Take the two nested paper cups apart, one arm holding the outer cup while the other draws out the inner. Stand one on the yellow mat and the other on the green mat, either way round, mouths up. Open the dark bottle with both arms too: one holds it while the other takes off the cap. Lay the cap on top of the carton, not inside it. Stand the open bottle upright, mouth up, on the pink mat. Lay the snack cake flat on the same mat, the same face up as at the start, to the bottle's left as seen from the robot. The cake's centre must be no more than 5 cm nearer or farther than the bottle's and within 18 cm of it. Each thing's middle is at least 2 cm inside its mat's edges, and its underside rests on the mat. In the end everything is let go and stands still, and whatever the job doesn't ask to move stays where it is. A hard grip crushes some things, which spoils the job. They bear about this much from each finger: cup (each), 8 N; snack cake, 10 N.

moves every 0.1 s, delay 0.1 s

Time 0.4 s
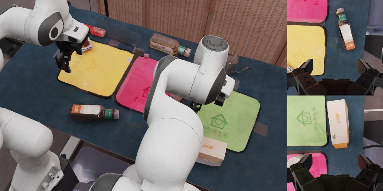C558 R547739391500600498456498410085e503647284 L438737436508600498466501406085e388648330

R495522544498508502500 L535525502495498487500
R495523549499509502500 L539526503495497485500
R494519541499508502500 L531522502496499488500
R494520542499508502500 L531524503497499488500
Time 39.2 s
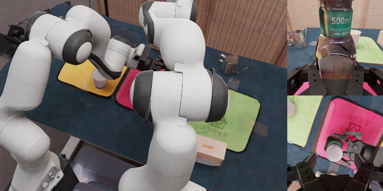C558 R530748459499600497400499503072e522649346 L535785460592525471470500405050e438676415

R503516503502502494500
R503514502502502494500
R502512502502502494500
R502512502502502495500
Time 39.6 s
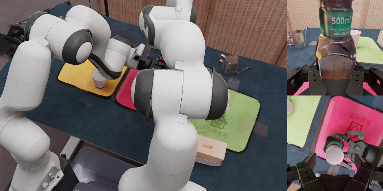C558 R530752460499600497400500503072e522650348 L535785460592525471470500405050e438676415

R502513502502502495500
R502514502501501495500
R502514502501501495500
R502511503502501495500
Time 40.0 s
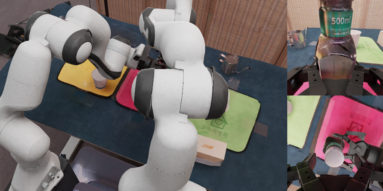C558 R530754459499600497400499503072e522651348 L535785460592525471470500405050e438676415

R503508503502501494500
R503506503502501494500
R502504502502502495500
R502504502502502495500
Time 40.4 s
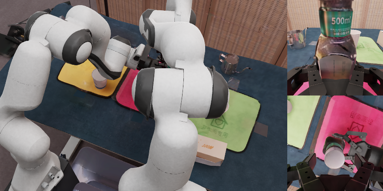C558 R530755460499600497400500503072e522651349 L535785459592525471470500405050e438676414

R502504502502502495500
R501504501501501496500
R500502501501501497500
hold
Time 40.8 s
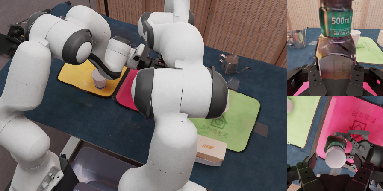C558 R531756460504600499400504505072e522651349 L535786459592525471470500405050e438676414

hold
hold
hold
hold
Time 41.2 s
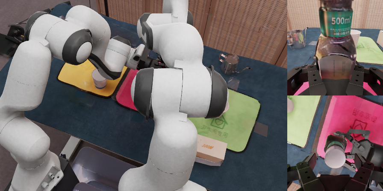C558 R531757460504600499400504505072e522651349 L535786459592525471470500405050e438676414

R501500499500500500460 L500500500
R501501499500500500460 L501500500
R501501499500500500460
R501501499500500500460
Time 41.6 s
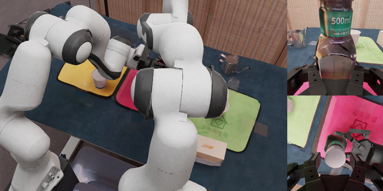C558 R531757460504600499400504505040e522651349 L534786459592525470470500405050e438676414

R501500500500500500460
R501501499500500500463
R501501500499488500463
R501501500499476500463
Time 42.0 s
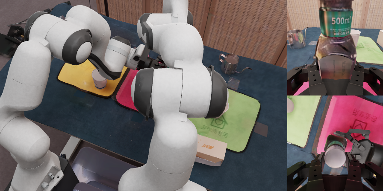C558 R531756460504600499400504501038e522651349 L535786459592526471470500405050e438676414

R501501500498454501490
R501501500497438501490
R501501500496428501490
R500501500496424501490
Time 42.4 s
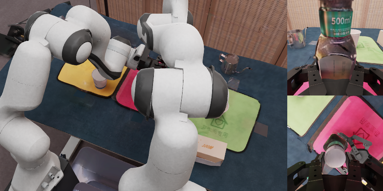C558 R531756460505600499412504453038e522651349 L535786459592526471470500405050e438676414

R500501500496427501490
R500501500496432502490
R500500500497446502490
R500499501498458502490
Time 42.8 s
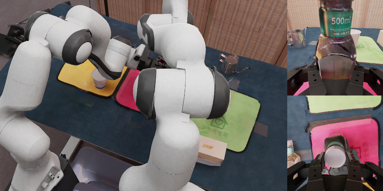C558 R531756460505600499463501407038e523651349 L535786459592526471470500405050e438676414

R500497501498468501490
R500495501498473501490
R499489501499481501490
R499482501499488501490
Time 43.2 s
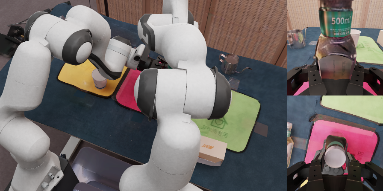C558 R531756460505600499489500401038e524651348 L535786459592526471470500405050e438676414

R499477501499493501490
R499473501499495501490
R499473501499496501490
R499476501499496501490
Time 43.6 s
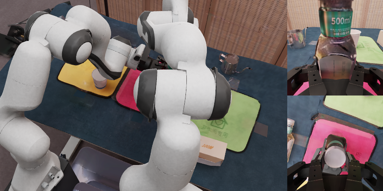C558 R531751461505600500492500400038e523650347 L535786459592526471470500405050e438676414

R499479499499496501490
R498482497498496502490
R497483496498496502490
R497483496498497502490
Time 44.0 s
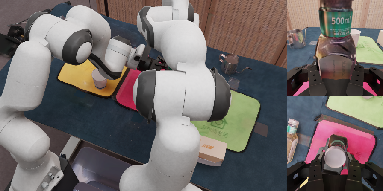C558 R531748461506600500493500400038e523650346 L535786459592526471470500405050e438676414

R497486496498497502490
R497488496498497502490
R497491496498497502490
R496492496498497502490
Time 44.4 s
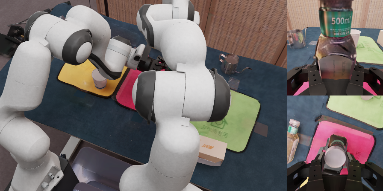C558 R531746461506600500493501400038e523649346 L535785459592526471470500405050e438676414

R496492496498497502490
R497492496498497502490
R497493497499497502490
R498495498499498502490
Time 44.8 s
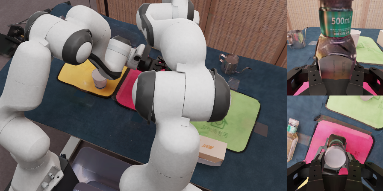C558 R531745460506600499495499400038e523649346 L535785459592526471470500405050e438676414

R498497499
R497500499
R497501500
R498501500
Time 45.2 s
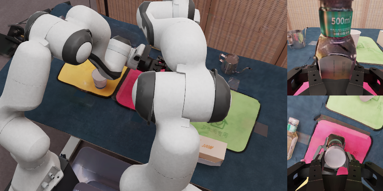C558 R531744460505600498496499400038e523649345 L535785459592526471470500405050e438676414

hold
hold
hold
hold
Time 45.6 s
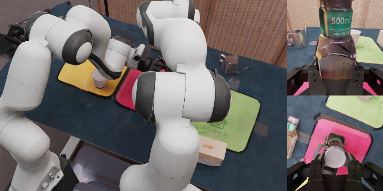C558 R530744460505600498496499400038e523649345 L535785459592526470469500405050e438676414

R505499486500502501490 L500500500500500499535
R510497472500503501490 L500500500500500499535
R515496460501504500490 L500500500500500500535
R517500451501504499490 L499502501500499500528
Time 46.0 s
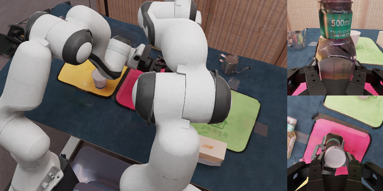C558 R532744456502600497493497400038e522648342 L535784459592524470469500405069e438676414

R517504448502505499490 L497505500500499501516
R516510448503505499490 L496506499500499501505
R516514449503505499490 L497506499
R516516450503504499490 L497506499
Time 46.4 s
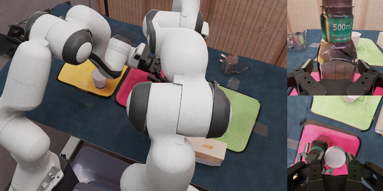C558 R537746442502600496488497401038e519644332 L535784460592524470469500405085e438676414

R516516451503504499490 L498505498
R516515452503504499490 L489500502
R516515453503505499490 L480496506
R516514453504505499490 L472492509
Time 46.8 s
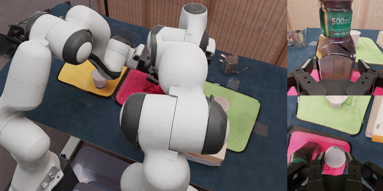C558 R543752427501600496483496401038e516642322 L532786461592525471470499405085e437676415

R516514453504504499490 L466488510
R515514453504504499490 L464484508
R515513453504504499490 L464482507
R515513453504504499490 L462483508502502502500
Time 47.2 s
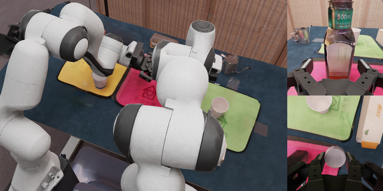C558 R547756415501600496480496402038e513641315 L523785465592525472471499404085e433675416

R515513454504504499490 L460485511503502505500
R515513454504505499490 L459487513504502507500
R514513455504505499490 L458488516504502509500
R514513455504504499490 L458489517504502510500
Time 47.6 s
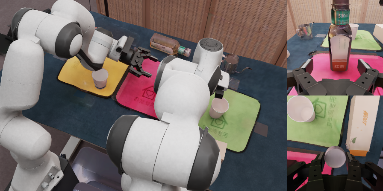C558 R552761402500600496475496403038e510641308 L511784470590532471469501405085e429671416

R514513455504504499490 L458491519504502511500
R510509468504503499490 L471492513503501508500
R510509469504503499490 L472494514503501509500
R510511468504503499490 L470495515503501510500
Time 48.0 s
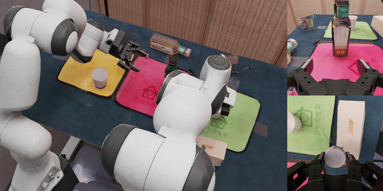C558 R556765390499600497471497404038e507642302 L500783476587541472468501405085e426669415

R513514463503503499490 L465496519504502511500
R510511471503502498490 L474494516503501508500
R508516478503502498490 L473493519503501508500
R506520485503501497490 L470494520504501510500
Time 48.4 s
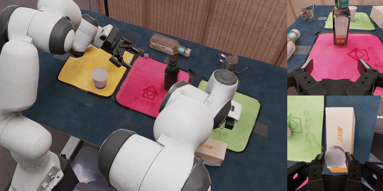C558 R558769381498600498467497406038e506643299 L490783481582550472467501406085e424668414

R506527486502500497490 L465495524504501511500
R505522490502499498490 L475494519503501508500
R505526494 L473493520504501508500
R505530498 L471494520504502510500
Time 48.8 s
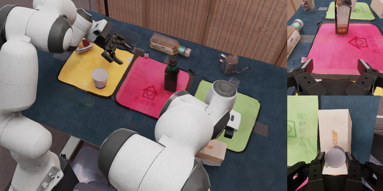C558 R559775377499600500466499406038e507642300 L480784487577558473466502406085e422667415

R505536501 L465495523504502511500
R504530501 L475493519503501508500
R504525501 L473493520504501508500
R504519502 L470495521504501509500
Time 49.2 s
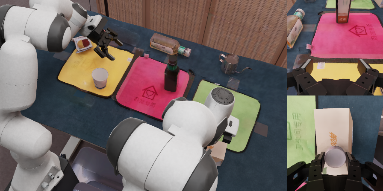C558 R559782377499600500466500406038e511642305 L470784492571566474464502407085e421667415

R505516503 L465496524504501511500
R505511503 L474495519503501508500
R504508503 L473496521503501509500
R504506503 L471497523504501510500
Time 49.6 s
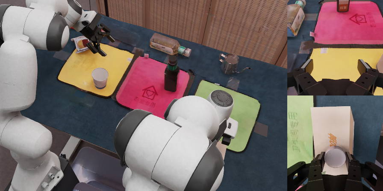C558 R559785377499600500466499406038e513641309 L460783498565573476463502407085e419667415

R504505503 L466499526504501511500
R505505503 L475499521503501508500
R504505503 L473500523503501509500
R504505502 L470502524503501510500
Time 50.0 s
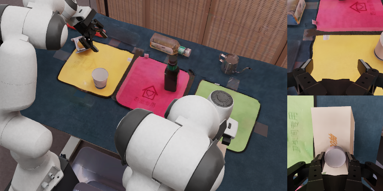C558 R559785377499600500466500406038e514641310 L450782503558579478462502407085e418667416

R502504501 L465502528504502512500
R501502501 L474501523503501509500
L473501525503501509500
R500498503 L470502526504501510500
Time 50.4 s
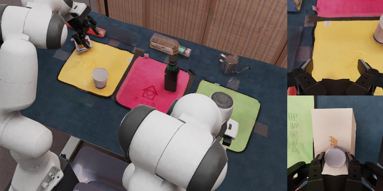C558 R560787377500600500467500405038e515641311 L439783509549585481461502408085e417669418

R499499502 L465502529504501511500
L474501523503501509500
L473501524503501509500
L470501526504501510500
